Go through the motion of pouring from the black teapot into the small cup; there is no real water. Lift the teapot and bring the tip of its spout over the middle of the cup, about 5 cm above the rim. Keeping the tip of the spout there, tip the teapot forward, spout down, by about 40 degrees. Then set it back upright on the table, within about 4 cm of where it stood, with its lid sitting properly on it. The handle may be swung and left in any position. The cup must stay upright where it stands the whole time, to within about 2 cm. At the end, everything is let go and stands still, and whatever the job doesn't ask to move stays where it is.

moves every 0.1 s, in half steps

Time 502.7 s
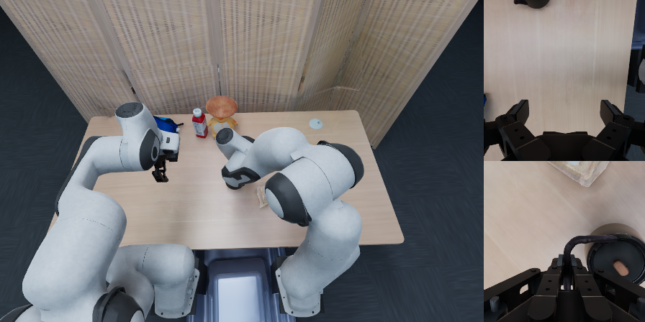C560 R501749391521596519433528432007e538614306 L428697356502600500502500400085e432613237

R531376514519510485493
R567366523517512491493
R594366529515514493493
R610394530510514497493
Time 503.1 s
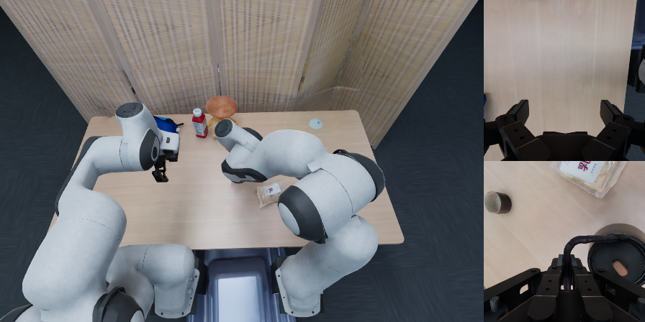C560 R509731392527594522430535438007e545609296 L428697356502600500502500400085e432613237

R612422528508512497493
R608444526506510498493
R577464519504506498493
R575474521504506496493
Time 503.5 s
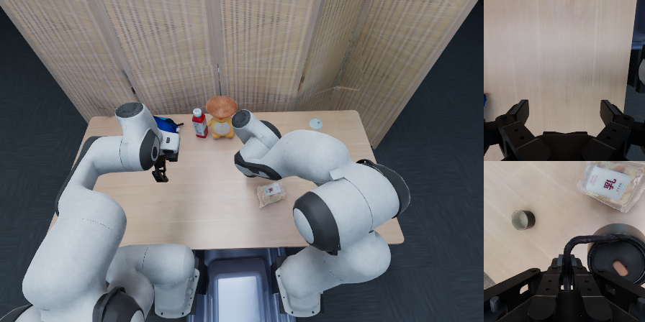C560 R524725394529593521426536443007e551607290 L428697356502600500502500400085e432613237

R577476523504506496493
R588474526504508496493
R576474525504504496493
R582474528506504496493
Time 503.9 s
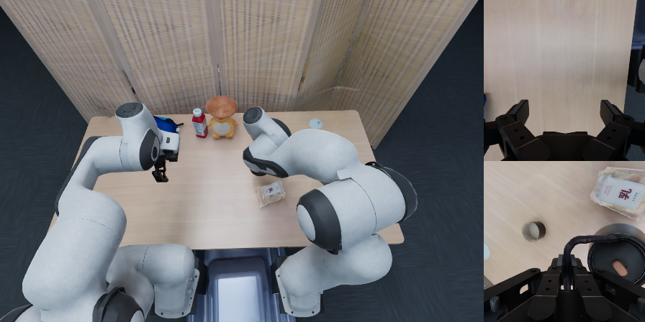C560 R534724396530594519423535446007e553607289 L428697356502600500502500400085e432613237

R586476528506506496493
R594480531508506499493
R576480529508504497493
R580484532508504497493
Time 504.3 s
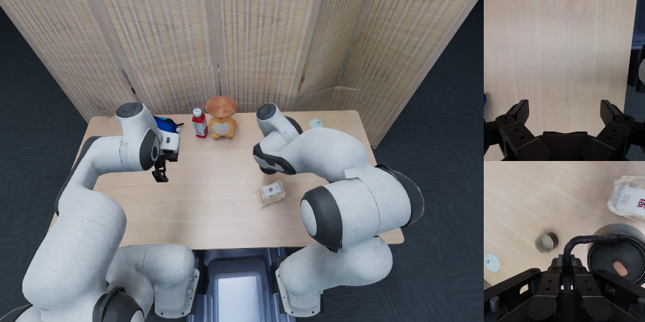C560 R546724397531594516421535450007e555607289 L428697356502600500502500400085e432613237

R584488534508504497493
R594490537510504497493
R578490536510502497493
R582496536508502497493
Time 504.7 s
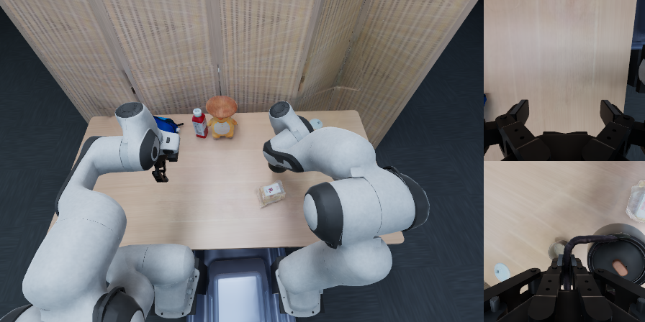C560 R557725398531594515418534454007e557607289 L428697356502600500502500400085e432613237

R584502538508502495493
R593508541508504495493
R577508540506502494493
R583514542506502494493
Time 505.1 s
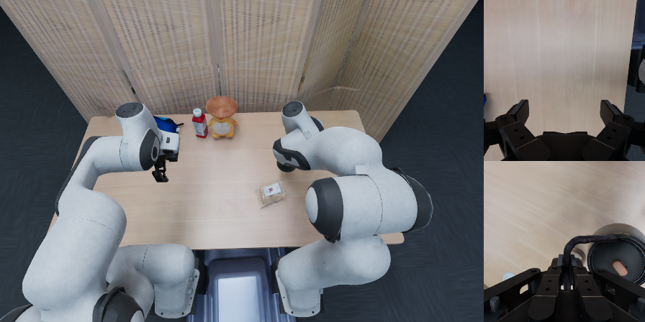C560 R568726399531594514416534457007e558607290 L428697356502600500502500400085e432613237

R583518544507504492493
R587520546507504492493
R575516547507502492493
R569514549507502492493
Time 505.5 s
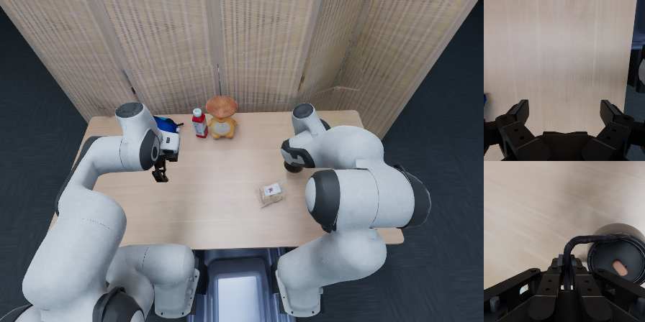C560 R577730400531594513414534461007e559608294 L428697356502600500502500400085e432613237

R559512550507500492493
R553510548507500492493
R549508548505500492493
R545506545505498492493
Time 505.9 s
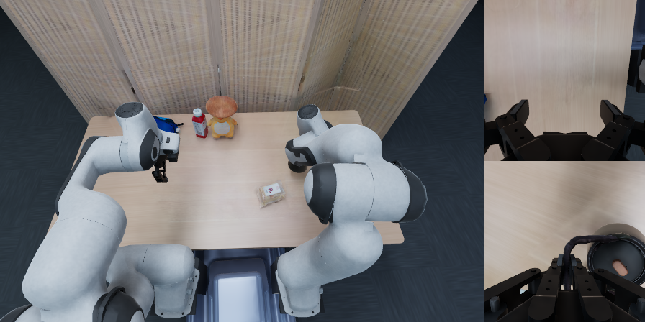C560 R583733401532594513414534463007e559609297 L428697356502600500502500400085e432613237

R537502545507498492493
R533502542507498492493
R533502540507498492493
R533502540507498492493
